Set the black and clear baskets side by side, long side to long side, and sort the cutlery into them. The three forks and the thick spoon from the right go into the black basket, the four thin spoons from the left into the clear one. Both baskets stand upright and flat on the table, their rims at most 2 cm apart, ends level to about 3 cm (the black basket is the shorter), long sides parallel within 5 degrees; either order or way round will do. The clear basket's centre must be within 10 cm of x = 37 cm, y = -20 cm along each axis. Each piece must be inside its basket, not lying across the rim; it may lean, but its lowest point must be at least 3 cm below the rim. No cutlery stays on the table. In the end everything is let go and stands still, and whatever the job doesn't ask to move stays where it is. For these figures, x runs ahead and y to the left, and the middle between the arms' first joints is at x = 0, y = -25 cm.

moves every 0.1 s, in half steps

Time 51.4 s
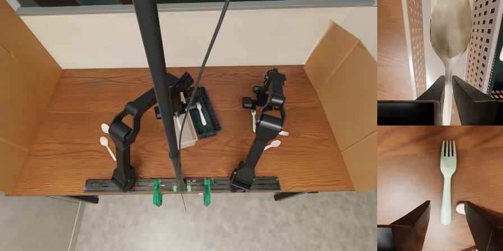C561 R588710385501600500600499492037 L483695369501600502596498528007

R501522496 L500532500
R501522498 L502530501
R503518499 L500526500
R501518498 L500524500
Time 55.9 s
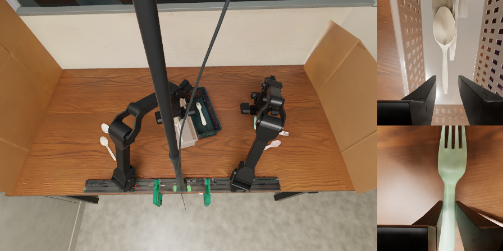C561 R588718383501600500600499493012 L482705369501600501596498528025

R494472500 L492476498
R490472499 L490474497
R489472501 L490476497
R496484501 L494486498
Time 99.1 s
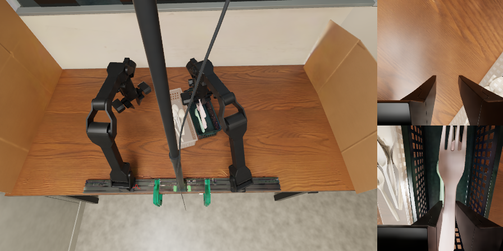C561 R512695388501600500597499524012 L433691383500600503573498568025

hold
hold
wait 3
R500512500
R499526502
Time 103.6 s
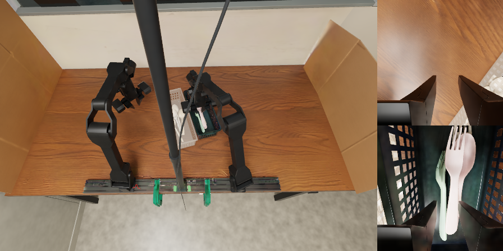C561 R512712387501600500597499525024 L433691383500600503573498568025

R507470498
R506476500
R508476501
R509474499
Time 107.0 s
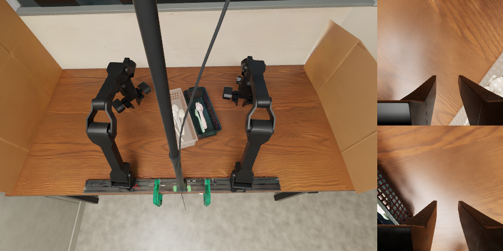C561 R561692384501600500598499479024 L433691383500600503573498568025

done
